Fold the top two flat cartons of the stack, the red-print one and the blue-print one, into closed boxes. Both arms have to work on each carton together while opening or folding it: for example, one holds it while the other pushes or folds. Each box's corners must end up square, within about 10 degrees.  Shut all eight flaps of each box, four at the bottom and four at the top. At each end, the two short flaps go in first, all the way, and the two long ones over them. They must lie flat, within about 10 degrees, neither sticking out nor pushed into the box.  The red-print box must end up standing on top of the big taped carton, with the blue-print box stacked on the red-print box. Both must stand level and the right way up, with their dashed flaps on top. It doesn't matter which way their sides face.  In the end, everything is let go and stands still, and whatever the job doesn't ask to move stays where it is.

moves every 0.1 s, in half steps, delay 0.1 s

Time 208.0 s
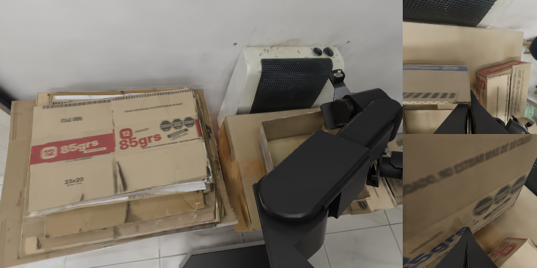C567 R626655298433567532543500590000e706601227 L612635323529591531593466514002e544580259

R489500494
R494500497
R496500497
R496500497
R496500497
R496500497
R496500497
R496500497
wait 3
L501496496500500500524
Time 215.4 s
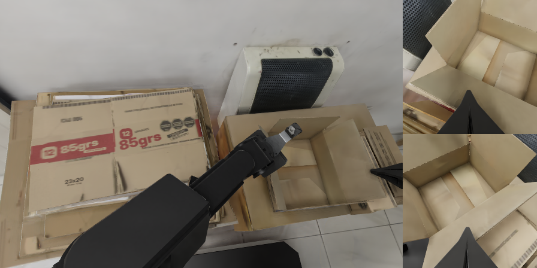C567 R639642287438571533547500588000e719590216 L569645300558572539556500417000e488573240

R473430476504496503500e510490489 L525408540506500497500
R465458461e502506482 L545422555507502495500
R455486445 L560456561504504497500
R443506428 L563484569
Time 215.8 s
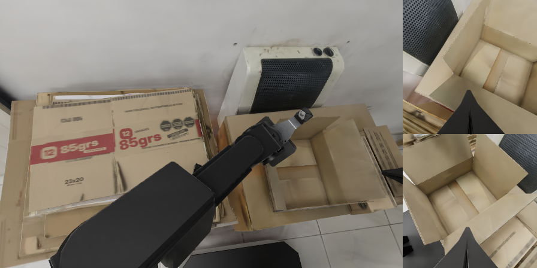C567 R635631282438570535548499588000e721588213 L573635306558571539556500417000e490570242

R454504449 L531486557
R444500448499494506500 L518480563504496501500
R443504446 L525480570
R431506426497496504500 L537482586504494501500
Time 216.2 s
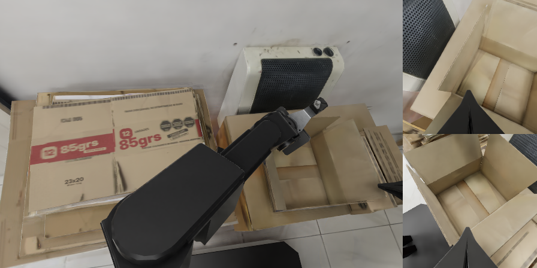C567 R629631274439571535548498587000e721591210 L581636314559572538555499417000e500571249

R443504442499494506500 L541476558
R445498446499494506500 L535476557
R447504446 L529478569
R429502428499496506500 L530480589504494499500
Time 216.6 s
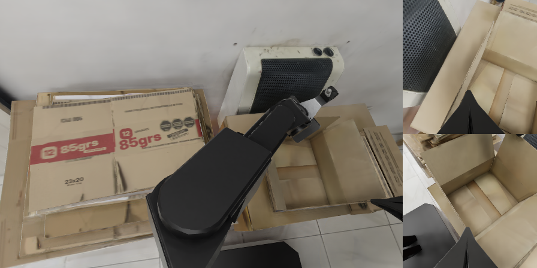C567 R622632265440572535548497587000e718596208 L589637322559572537554499416000e511571255

R441500442497494508500 L532472565506496499500
R460526470497496508500 L519504537504496499500
R472556498 L506536517
R472586498 L498564514502494502500
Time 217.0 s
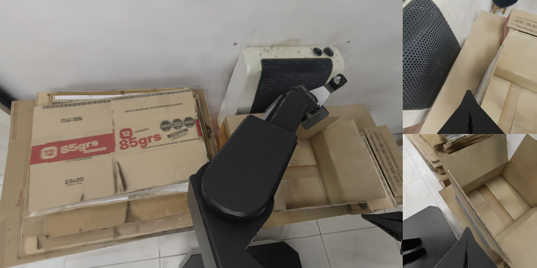C567 R615634257438570535547498588000e714602206 L596636331560569539555500416000e522571259

R474566525 L506560469
R480536556 L519532432
R481510584 L531514401496508497500
R483502564 L523514422494508497500
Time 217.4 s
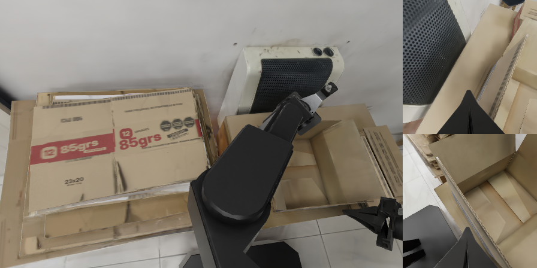C567 R612644263438571533546500589000e710607208 L596644328557570544559503419000e522575257

R483524550 L521524436496508497500
R482542546 L513526449e482532481
R480546558 L510534441e479538477
R484528540 L506526456497500496500
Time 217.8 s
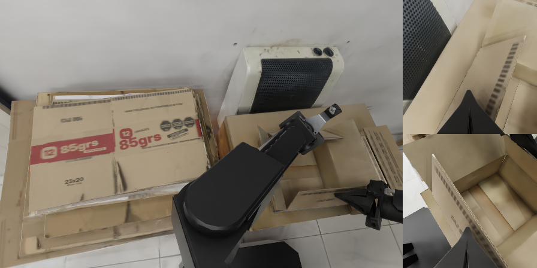C567 R611648272438571533547500588000e707608214 L599649316557571541556502418000e517579254

R486530526 L507516475
R481532520e473522508 L504512488
R481532524e470522510 L502516486
R481524520 L502524484
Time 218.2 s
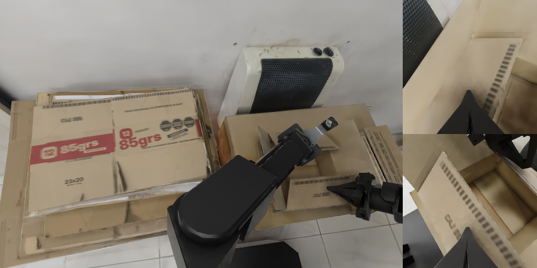C567 R611654277438571532547501588000e704610216 L599654311558570541557501418000e516584252

R487518518 L502522486
R488518515 L501516494
R482516514 L501512496
R482510512 L496512499
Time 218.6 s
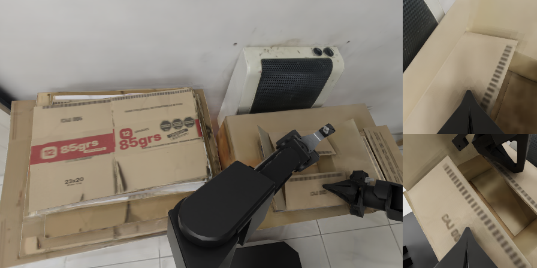C567 R611658279438571533548501588000e702611216 L600658308559570540556500417000e516586251

R481508509 L494512501
R481508506 L496512503
R481510504 L496512503
R481510506 L498514502
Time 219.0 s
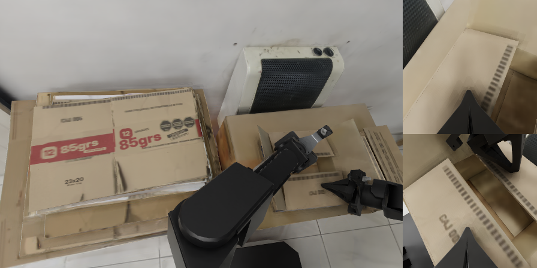C567 R611659280438571534548500588000e701612217 L599660308559570541557500418000e516587250

R481508504 L500510502
R481504504 L504504503
R479502503 L504500503
R479500503 L506498503
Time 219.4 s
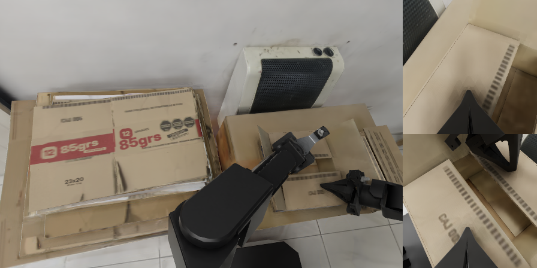C567 R611660280438571534548500588000e701612217 L598661308558570541557501418000e516588250

R479500503 L504500503
R484498502 L504500503
R494500503 L504498503
hold
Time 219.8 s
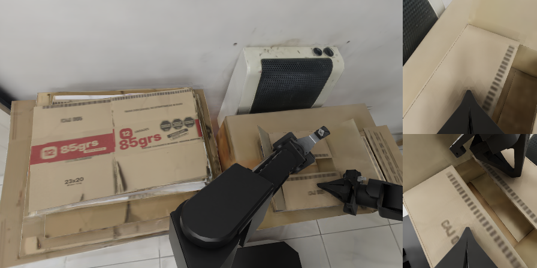C567 R609660280437570533547500588000e700613217 L599661308558570541557500418000e517588250

hold
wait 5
R500504500 L500500502
R500508500 L500502500
R500508500
